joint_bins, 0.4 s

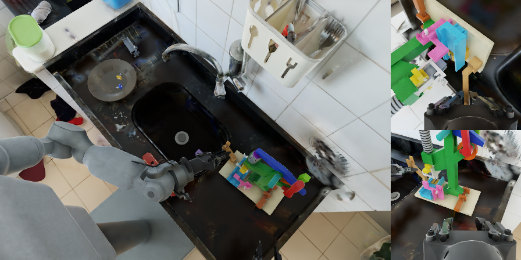R joints 8 -23 -66 123 70 -18 -17, 387 -364 323, 62 35 -70, 50 -87 0, 44. L joints 39 -72 37 -98 109 24 50, 527 -80 242, 90 -26 -36, -8 71 -70, 11. Camera 293 -157 1080, 23 25 -94, 73 -68 0

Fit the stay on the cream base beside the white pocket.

128 128 128 128 128 128 128 129 136 125 121 132 132 124 122 0
